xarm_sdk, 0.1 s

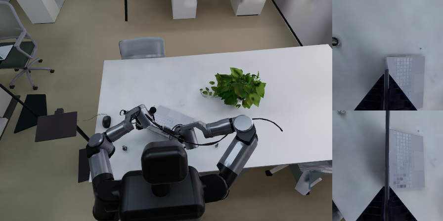R 376 -90 233, 44 29 -85, 84 -46 28, 8. L 495 108 228, 40 19 -90, 84 -46 28, 8. Camera -122 -30 1334, 53 -2 -85, -9 -100 -3
right.set_servo_cartesian([376.0, -90.5, 233.2, 161.6, -26.3, 69.8])
right.set_gripper_position(68)
left.set_servo_cartesian([495.4, 107.7, 228.4, 162.6, -20.3, 67.5])
left.set_gripper_position(69)

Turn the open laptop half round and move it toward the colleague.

right.set_servo_cartesian([399.9, -103.5, 237.0, 161.2, -26.9, 78.6])
right.set_gripper_position(0)
left.set_servo_cartesian([481.0, 112.3, 234.5, 161.8, -21.0, 76.4])
left.set_gripper_position(0)
